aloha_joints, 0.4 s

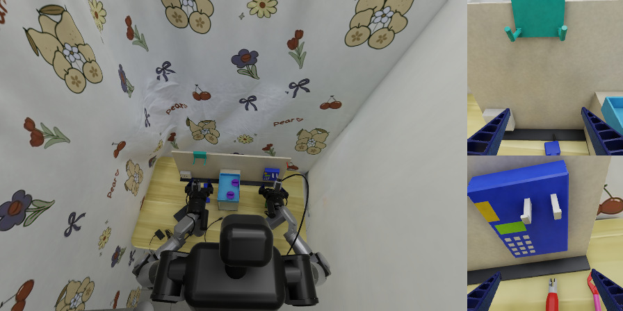R joints -15 -31 25 -107 10 50 -33, 510 -224 117, 88 -3 -48, -9 -99 -12, 103. L joints -9 34 -31 -120 -36 50 24, 493 190 214, 98 -1 -19, -1 -100 -1, 85. Camera -82 22 1413, 52 -1 -85, 2 -100 2
[-0.158, 0.600, -0.541, -2.094, -0.637, 0.867, 0.414, 0.83, -0.259, -0.548, 0.442, -1.870, 0.180, 0.873, -0.569, 1.00]

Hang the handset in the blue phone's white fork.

[-0.123, 0.570, -0.582, -2.082, -0.589, 0.916, 0.454, 0.45, -0.315, -0.600, 0.404, -1.945, -0.040, 1.049, -0.595, 0.47]
